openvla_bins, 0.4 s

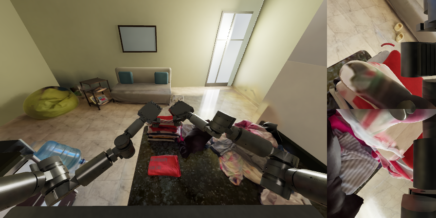R 97 67 721, 9 63 77, 11 76 -64, 0, tips -60 -82 121, -61 -97 121, -32 -87 81, -6 -90 64. L -64 63 714, -9 61 79, 11 -78 62, 0, tips -57 100 108, -56 113 112, -23 104 97, -11 105 33. Base. Camera 741, 0 -83 -56

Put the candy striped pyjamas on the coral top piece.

127 131 104 128 126 128 0 128 128 128 128 128 128 128 128 128 128 128 128 127 137 104 123 127 129 0 128 128 128 128 128 128 128 128 128 128 128 128 128 128 128
